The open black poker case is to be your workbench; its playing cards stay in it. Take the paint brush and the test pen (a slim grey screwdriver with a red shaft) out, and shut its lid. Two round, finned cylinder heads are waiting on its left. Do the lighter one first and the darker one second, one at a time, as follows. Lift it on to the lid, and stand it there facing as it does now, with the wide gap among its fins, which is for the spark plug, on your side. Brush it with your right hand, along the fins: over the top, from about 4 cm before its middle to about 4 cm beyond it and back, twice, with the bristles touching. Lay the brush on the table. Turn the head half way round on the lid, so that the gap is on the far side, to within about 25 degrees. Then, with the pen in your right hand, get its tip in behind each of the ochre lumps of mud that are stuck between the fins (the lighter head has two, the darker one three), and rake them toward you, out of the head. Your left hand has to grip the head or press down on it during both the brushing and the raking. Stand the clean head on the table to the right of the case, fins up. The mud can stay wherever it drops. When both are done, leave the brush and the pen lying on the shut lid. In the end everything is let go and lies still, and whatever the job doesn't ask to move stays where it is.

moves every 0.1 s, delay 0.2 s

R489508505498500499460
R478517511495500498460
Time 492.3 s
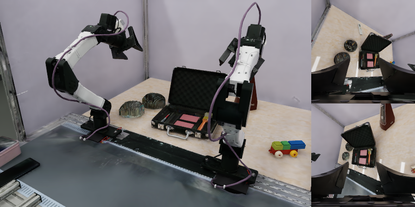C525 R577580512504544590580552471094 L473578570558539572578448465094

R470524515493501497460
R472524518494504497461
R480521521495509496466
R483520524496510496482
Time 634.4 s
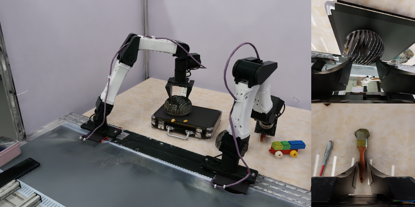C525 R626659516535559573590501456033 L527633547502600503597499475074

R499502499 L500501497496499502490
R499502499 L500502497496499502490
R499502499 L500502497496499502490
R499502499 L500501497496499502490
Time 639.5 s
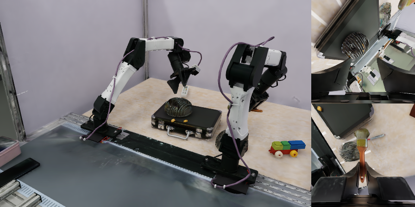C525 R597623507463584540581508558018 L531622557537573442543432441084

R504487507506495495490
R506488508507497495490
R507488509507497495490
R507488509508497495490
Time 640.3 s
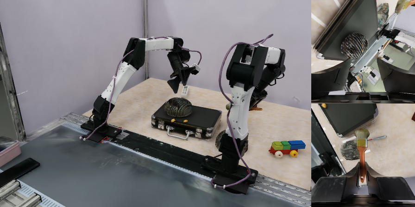C525 R597621507462584538578506563018 L531621557538572442542431441084

R502494504504500498490
R501495503503500499490
R500497502
hold
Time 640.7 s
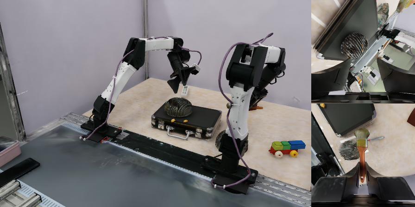C525 R598620508464584540577502564018 L531621557538572442542431441084

hold
hold
hold
hold
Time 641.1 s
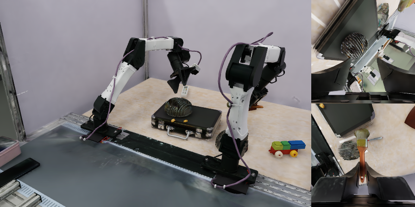C525 R598619509464584541577502564018 L531621557538572442542431441084

hold
hold
hold
hold
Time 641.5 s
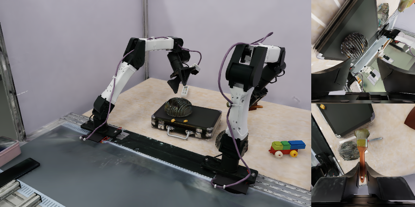C525 R598619509464584541577502564018 L531621557538572442542431442084

hold
R485498501499501499490 L500503500501500500460
R471495503499501498490 L500506501501500500460
R468495502 L500506501501500500460
R464495500498502497490 L501506502501499499460
R467498499496505497490 L501506503501499499460
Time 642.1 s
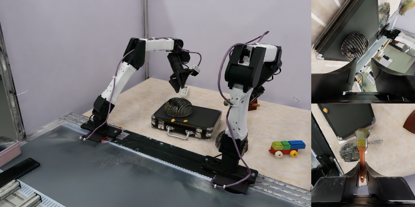C525 R590617511463583543574499567018 L531623557537572441543431442041

R474503499495506497490 L501506502501499499477
R471502500495506496490 L501505503
R472501501495508495490 L501505504502498498500
R477502502496508495490 L501504504502498498500
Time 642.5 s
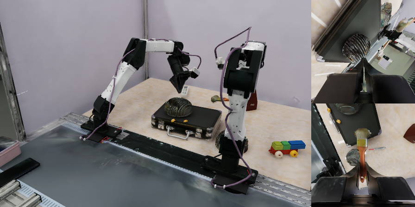C525 R578614511464583542573497568018 L531626557537572441543431443000

R474501503496508495490 L501504505502498498500
R474500504497509494490 L502505506502499498500
R480502505497509494490 L501504505
R475499506498508494490 L501508504
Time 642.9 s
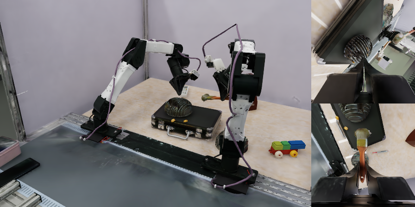C525 R567612512466585540573497568018 L531629557538572442544431443000

R475497508499510493490 L500512503
R480496509500510493490 L500512503
R475494513502509493490 L500510504
R475492518503510493490 L501508505502499498500
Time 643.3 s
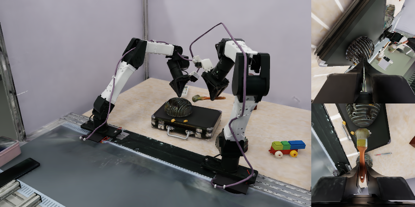C525 R555612511468588536572497570018 L531632557537572441544431443000

R481493520503510494490 L501508505
R479498523503509494490 L499508505
R483502525503510494490 L500505506
R483502526504509494490 L500506506
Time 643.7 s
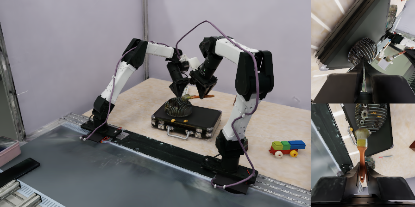C525 R546610512472589536573495569018 L531635557538571441544430444000

R488501523504507495490 L499505506
R492500523505508495490 L499507506
R493499522505507496490 L498507507
R492499522506506496490 L498508507
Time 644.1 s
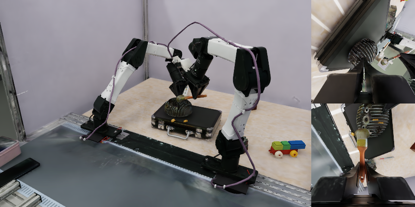C525 R540612515475590535574494567018 L531635557539571441544430444000

R492500521505505496490 L498509507
R494500520505506496490 L498510507
R495500520505506496490 L498510507503500500500
R494500520505505497490 L498511507503500501500
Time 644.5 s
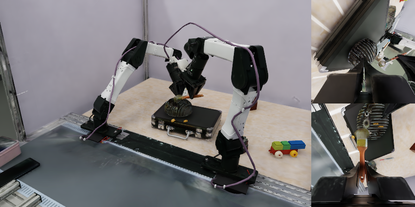C525 R537613517477591536574493566018 L531635557540570441543429445000

R494500519505505497490 L498511508503500501500
R496499518505505497490 L498512508504500501500
R498498517506505497490 L498512508504500501500
R501498516506505497490 L498512508504501501500
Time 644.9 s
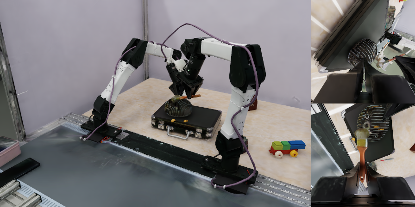C525 R535613518478591536575492566018 L531635557540570441543428445000

R502497515505504497490 L498511508504501501500
R502498514505504497490 L498511508504501502500
R502498514505504497490 L498511508504501502500
R502499512504504498490 L498511508503501501500
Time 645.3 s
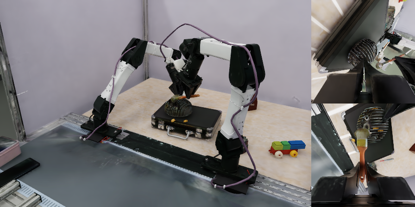C525 R534613519479591537575491565018 L531635557541570441543428445000

R501499509503503498490 L498510507503501501500
R501498505 L498510507503501501500
R500498503 L498510506503501501500
R500499500 L499509506
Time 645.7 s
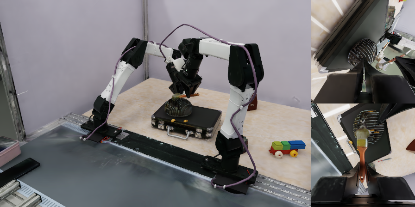C525 R535613522482590541577487562018 L531635557541570441542428444000

L499509505
L499509504
L499509504
R500501498 L499508504
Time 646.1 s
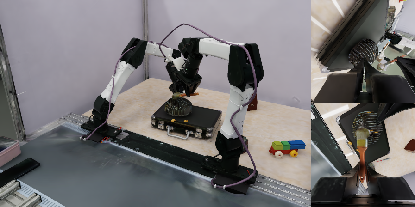C525 R535613523483589541577486562018 L531636558541570441542428444000

L499508503
L499508503
L499509504
L499508503
L499508503
L499508503
L499508503
R501507498498500499490 L499510504
R502512498 L498512505
R503517497497500498490 L498512504
R503523496496500497490 L499512504
R508517502496500497490 L499512504
R512510509497500498490 L499512504
R517506515498500498490 L499512504
R521504519498500498490 L499512504
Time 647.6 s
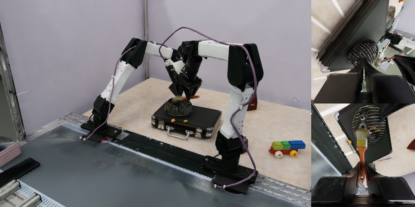C525 R535617522484591538577487563018 L531636558541570441542428444000

R525505522498500496490 L499512504
R527507523497500496490 L499512504
R527510521496499496490 L499512504
R527511519495499496490 L499512504
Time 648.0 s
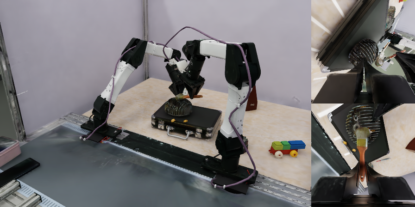C525 R541617528485591538578487561018 L531636558541570441542428444000

R525513515495498495490 L499512504
R523514513495498495490 L499512504
R518513506495498496490 L498512504
R513511502494498496490 L499512504
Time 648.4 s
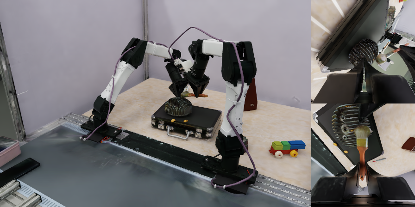C525 R547619534488592537579487560018 L531636558541570441542428444000

R505507493495498497490 L499512504
R498504487495498497490 L499512504
R493502479495499497490 L499512504
R488501473494499497490 L499512504
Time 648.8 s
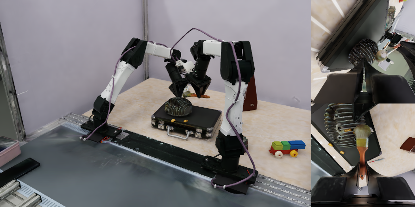C525 R549620536489593535578486561018 L531636558541570441542428444000

R484502467493499497490 L499512504
R482503462493500498490 L499512504
R483506461493501498490 L499512504
R487508462493502497490 L499512504
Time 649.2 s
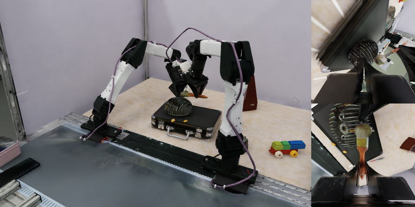C525 R544619533490593535576484563018 L531636558541570441542428444000

R491510465493503497490 L499512504
R493511470494503497490 L499512504
R499510476494503497490 L499512504
R502510481495503497490 L499512504
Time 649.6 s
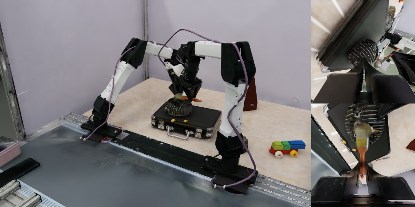C525 R537620525491594532576486564018 L531636558541570441542428444000

R511506490495503497490 L499512504
R517503498496503496490 L499512504
R523503504495502496490 L499512504
R528503509494502495490 L499512504
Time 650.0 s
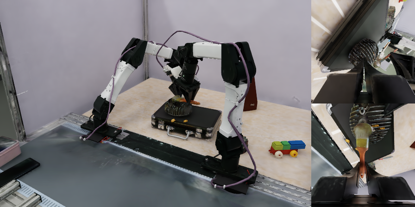C525 R536621523491595530576487563018 L531636558541570441542428444000

R532506514494501494490 L499512504
R532509514493500494490 L499512504
R531512512493499494490 L499512504
R531513512492499494490 L499512504
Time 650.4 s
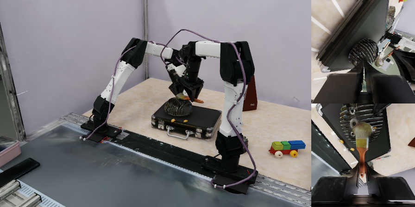C525 R541621528493595530578487561018 L531636558541570441542428444000

R528514511492499494490 L499512504
R527515509492498494490 L499512504
R521514503492498494490 L499512504
R516512499493498495490 L499512504
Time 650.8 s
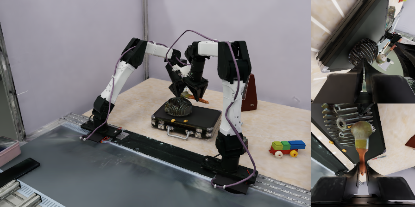C525 R549624534496596526578487561018 L531636558541570441542428444000

R507507491493499495490 L499512504
R501503484494499496490 L499512504
R495502478494500495490 L499512504
R491501472493500495490 L499512504
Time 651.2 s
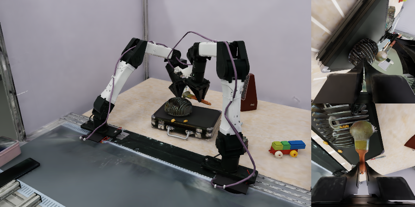C525 R550625535497597525578487562018 L531636558541570441542428444000

R487502466492500496490 L499512504
R483502462492500498490 L499512504
R482504461493500498490 L499512504
R483505462493501498490 L499512503
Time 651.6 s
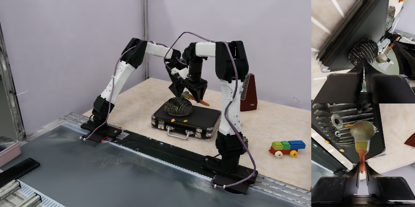C525 R546625531502597523577484562018 L531636558541570441542428444000

R486507465494501498490 L499512503502500502500
R491509469494503498490 L499512504502500502500
R497508475495503498490 L499512503502500502500
R502506481495503497490 L499512503502500503500
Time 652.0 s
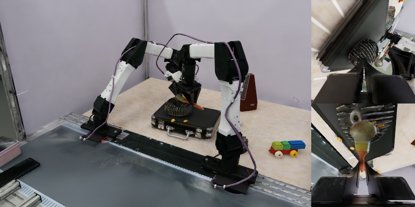C525 R539626524501598520576486564018 L531636558541570441541428444000

R511491484497509498490 L499512504502500503500
R519476484498515499490 L499513504502500502500
R534478485499518499490 L499509502502500502500
R546481489501519500490 L500505501502500502500
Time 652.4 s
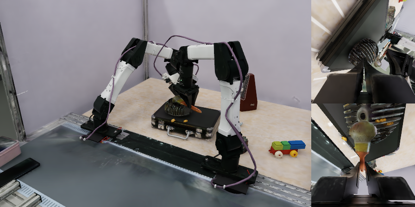C525 R538627522502598518577487562018 L531636558541570441541428444000

R554489493503519500490 L500502500502500503500
R556499492501517500490 L500496500503500501500
R553507492500515500490 L500491500504500500500
R550509495500513500490 L500486500505500499500
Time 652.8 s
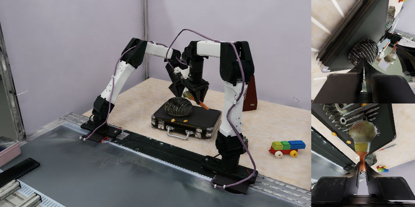C525 R549622521503598520588487546018 L531636558541570441541428444000

R535506497501508500490 L500486500505500499500
R534505498502507501490 L500481500506500497500
R536505498503507501490 L501476499506500496500
R544507497502509502490 L502471498505500494500
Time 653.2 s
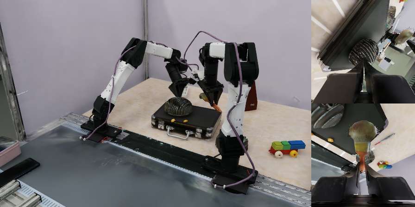C525 R564624520507598519594487531018 L531636558541571442542429443000

R537505496502508501490 L503471496504500494500
R535505497502507501490 L503467494503500493500
R534506498502506502490 L504462493502499491500
R541507498502508502490 L505457492502500490500
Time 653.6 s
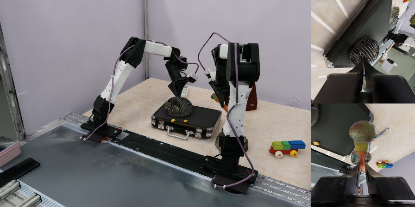C525 R577626520509598520598487518018 L530635560540575447542434438000

R535507497502507501490 L505458490500500490500
R534509497501507501490 L504459485499497493500
R534511498500507502490 L505459482499495495500
R541513499500509503490 L505458479499492497500
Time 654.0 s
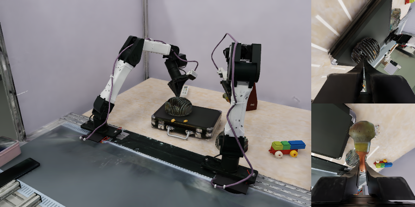C525 R589626521510597523599488507018 L530634563541577452541437434000

R535513498500508502490 L504461477497493497500
R534511501501507502490 L503465475496491500500
R535508504503507502490 L503470472496489502500
R541509504503509503490 L503472469497487504500
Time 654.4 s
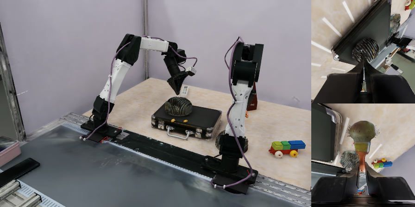C525 R599629519511597521599490496018 L530630564544580460545442433000

R535507504502508502490 L504471471496490502500
R532511503503508501490 L505469472497489502500
R530516502504509501490 L505470473498487503500
R529518501504510502490 L503472473497486503500
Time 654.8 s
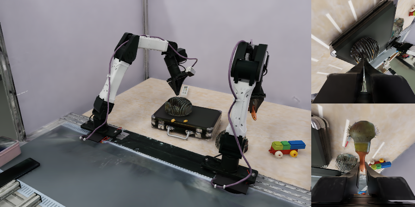C525 R611633519511597521598492485018 L529630562540586467557449435000

R530529496503513502490 L502472470498485504500
R525537493503514503490 L502473471498484505500
R518538493503513503490 L502474472498485505500
R516541492502514504490 L502476472498484505500
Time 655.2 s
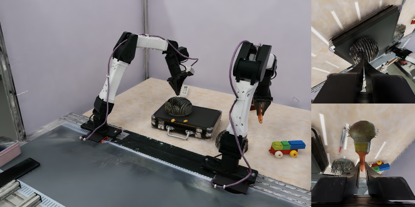C525 R620638519514596524596492474018 L529630560536591477568458440000

R515539493502513503490 L501477472498484505500
R513537494503512503490 L499476472498485505500
R508527494502509503490 L499475473497488503500
R504523496500506504490 L497477471497486505500
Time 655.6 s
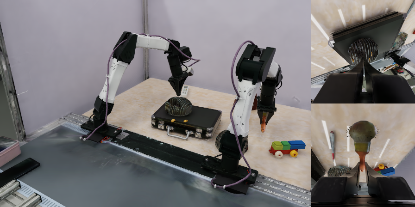C525 R624649517515596523592495462018 L530630559530595487579468448000

R501521499498503505490 L496477471498484506500
R499519498497502505490 L496478470497486505500
R499518497496502506490 L496479469497487506500
R500513498497502505490 L496480468495487505500
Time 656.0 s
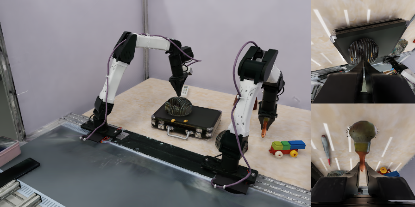C525 R625655516513597521591497459018 L529630559524597497586477455000

R502510499497502504490 L496480468495488505500
R501510498497501504490 L497481470495488505500
R500507497497501504490 L498481473495490503500
R499504496498501503490 L498483473496487505500
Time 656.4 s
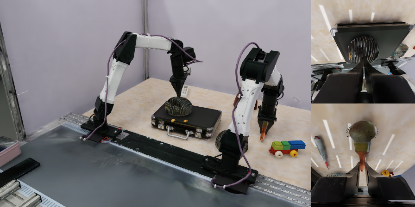C525 R625659517510598518591498458018 L528630556518598501592484463000

R499502496498501503490 L498487472498484508500
R499501496499501503490 L498487473497485508500
R499501496499501503490 L498488474496489505500
R499501495499501503490 L496487477494492503500
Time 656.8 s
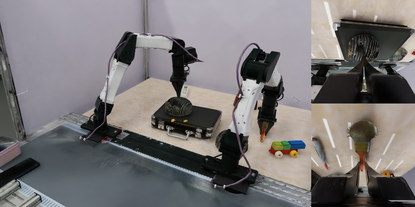C525 R625660517509598517591499458018 L529629554511599507596491472000

R499501496 L496486479494494501500
R500501496 L497486479494496500500
R499501498 L498486479493496499500
L499487480494497499500
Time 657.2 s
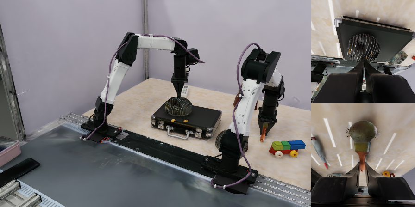C525 R625660516508598517590500457018 L528629553508599508597494476000

L500488484495498498500
L500490490496499498500
L500492495498500498500
L499493499
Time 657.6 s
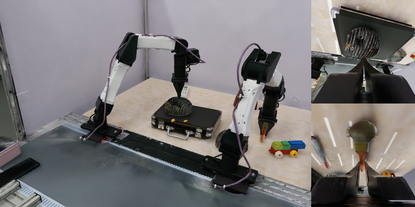C525 R625660516507598516590501457018 L528628549507600504598494479000

L500494501
L500495502
L500498502
L500501502
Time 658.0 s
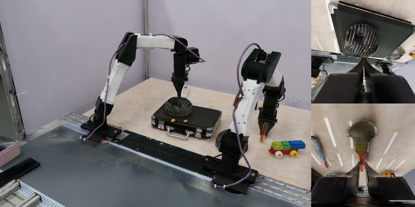C525 R625660516507598516590501457018 L528626548508600503598493480000

L500502502
L501502502
L501502502
L501502501
L501502501
L501502501
L500502502
L500502502
R500499500500500499514 L501502501500500500540
R500499500500500499511 L501502501500500500540
R500489500500500499510 L501502500500500500540
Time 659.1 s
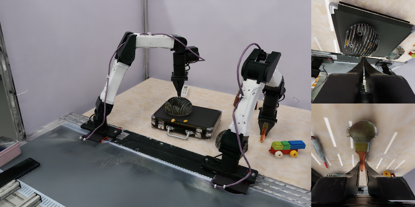C525 R625660516507598516590501457018 L528625548509600503598492479007

R500480500 L501502501500500500540
R497469501499501500500 L501502500500500500540
R495458503 L501502501500500500528
R481465507498505501500 L500502500500500500507
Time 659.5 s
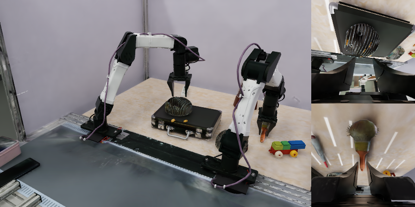C525 R625659516506599515590501457029 L528625548509600503597492479078

R466475509496508502500
R456488508493510504500
R453495508492512505500
R456497507492514505500 L499502499
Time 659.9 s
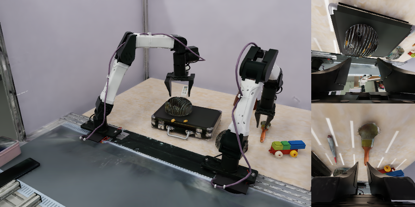C525 R618652520504599514589503455029 L528625548509600503597491479084

R461498507492515504500 L498502499
R472499505493513503500 L498501499
R476501504493511502500 L498502500
R479503501493510502500 L498502500
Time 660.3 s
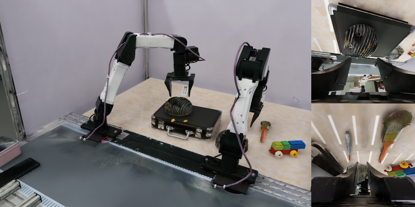C525 R606652523501600509585504448029 L528625548510599503597491479084

R480503501493509502500 L498502500
R482502501494508501500 L499501499
R485501501495506501500
R488501500495506501500
